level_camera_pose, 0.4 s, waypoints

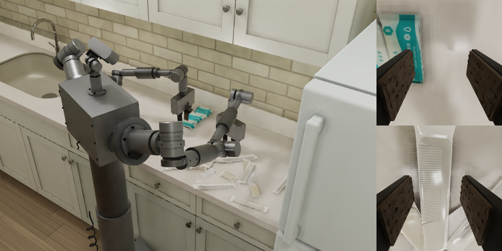R 198 1242 1631, -2 100 -1, 68 1 -74, 42. L -27 1214 1822, 0 100 1, -57 0 -82, 47. Camera 1275, 0 56 83, 100 0 0
R550811658498600499568501426042 L493804705500600501443500418047

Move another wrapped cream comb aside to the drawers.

R549812658499600500568501427042 L493805705500600501443500418047
